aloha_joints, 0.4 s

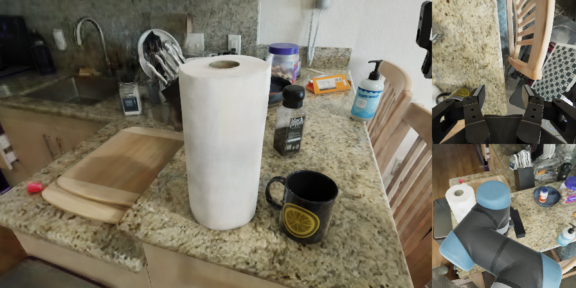R joints -184 -112 120 -99 -90 48, 339 113 268, 0 0 -100, -79 -62 0, 52. Camera 156 602 384, 76 -38 -52, -46 -89 -2
[-3.203, -1.949, 2.098, -1.724, -1.570, 0.841, 0.61]

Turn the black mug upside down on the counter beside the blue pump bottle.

[-2.865, -1.738, 2.113, -1.941, -1.574, 1.422, 0.42]
